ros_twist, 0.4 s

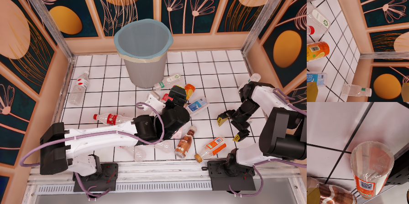R 153 -303 87, -33 31 -89, -86 -48 15, 81. L 239 -52 270, 90 -29 -32, 23 -30 93, 79. Camera -107 26 855, 49 1 -87, -2 -100 -2

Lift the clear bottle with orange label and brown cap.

right_twist: {linear: {x: -0.001, y: 0.000, z: -0.001}, angular: {x: 0.00, y: 0.00, z: 0.00}}
right_gripper: {position: 0.081}
left_twist: {linear: {x: 0.000, y: 0.000, z: 0.000}, angular: {x: 0.00, y: 0.00, z: 0.00}}
left_gripper: {position: 0.080}
